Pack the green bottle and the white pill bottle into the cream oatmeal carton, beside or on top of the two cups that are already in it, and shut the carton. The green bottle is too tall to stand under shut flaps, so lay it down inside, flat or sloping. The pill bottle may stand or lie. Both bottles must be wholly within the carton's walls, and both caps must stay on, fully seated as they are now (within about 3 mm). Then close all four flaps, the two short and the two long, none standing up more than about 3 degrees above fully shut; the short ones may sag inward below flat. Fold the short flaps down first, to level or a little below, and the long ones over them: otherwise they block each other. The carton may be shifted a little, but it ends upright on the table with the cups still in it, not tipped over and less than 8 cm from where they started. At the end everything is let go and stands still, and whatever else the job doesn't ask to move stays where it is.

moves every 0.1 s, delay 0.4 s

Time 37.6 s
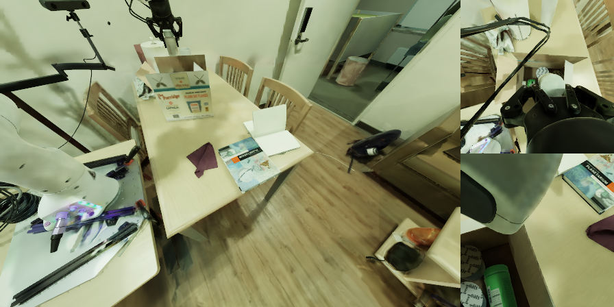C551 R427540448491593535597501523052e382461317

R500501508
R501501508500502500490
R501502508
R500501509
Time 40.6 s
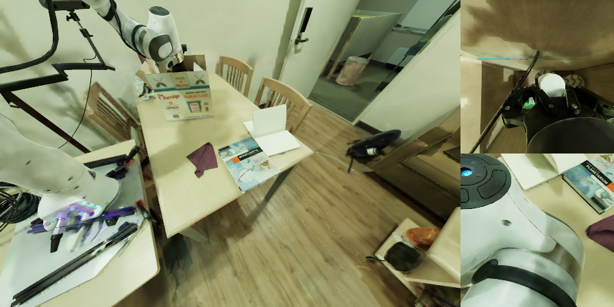C551 R427591458493593536598501518052e400475337

R500507500
R500508500
R501507500
R502503500500500500514
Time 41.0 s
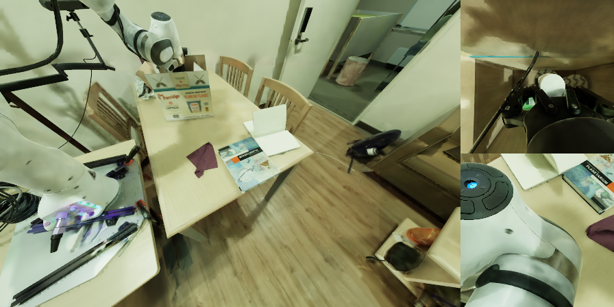C551 R427595458493593536598501518052e401476339

R501501500500500500513
R501501500500500500513
R501501500500500500508
hold
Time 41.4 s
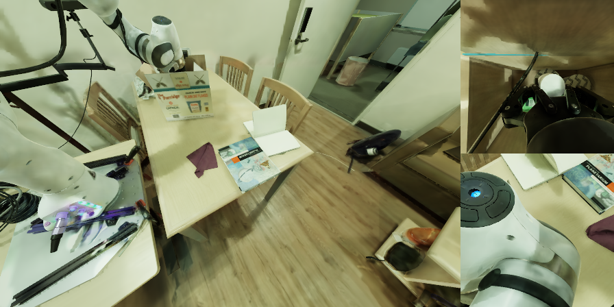C551 R427597458493593536598501518054e401477339

hold
hold
hold
hold
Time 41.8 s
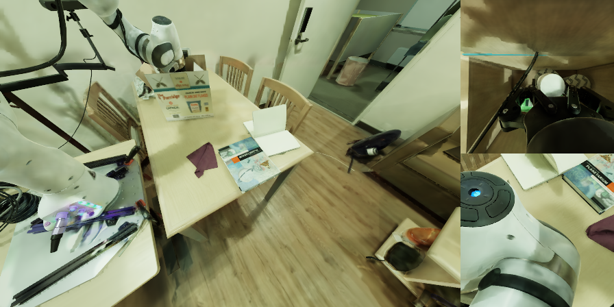C551 R427597458493593536598501518065e400476338

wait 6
R500479500
R500458500
R499443497498500500500
R500447495497500501500
R511457494490500499460
R520460491483500498460
R525460491479501497460
R524462493480500497460
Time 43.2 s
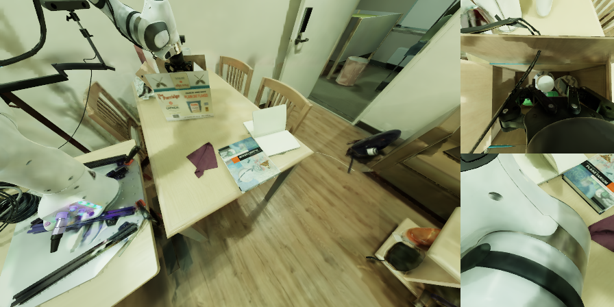C551 R427577458493593535598500518065e396471334

R528474494484499497460
R531481496487498498465
R535493497493496499474
R536500499497495499483
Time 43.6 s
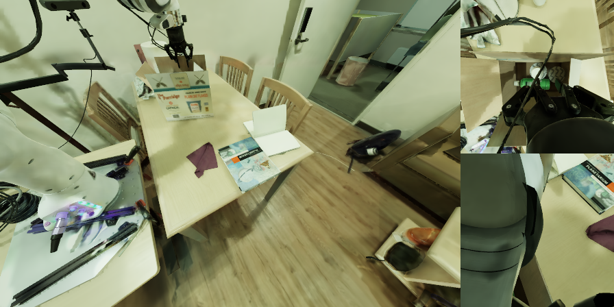C551 R437559454498600508598501519031e397474337

R535504499500495499491
R528509497499495500500
R522515498499495500500
R505525497499497499500
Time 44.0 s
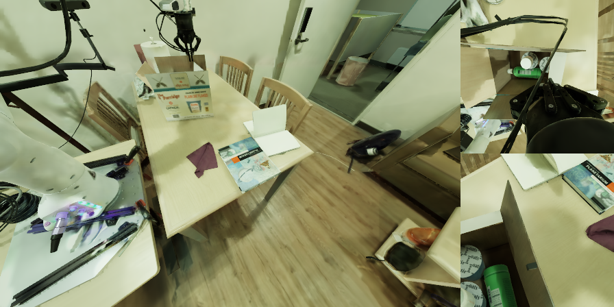C551 R450557454499600500597501524000e401480343

R490529497
R482529496
R485528495
R488529495
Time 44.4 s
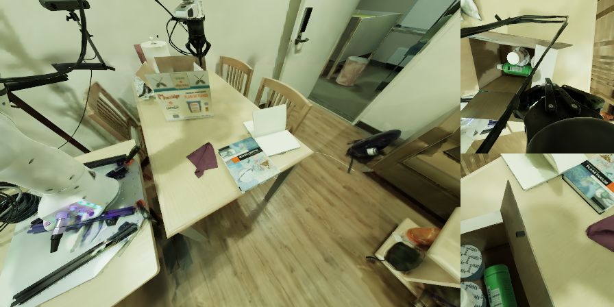C551 R458564454499600499595501531000e405484345

R492526496
R497522497
R488504495500499500500
R476491493500497500500
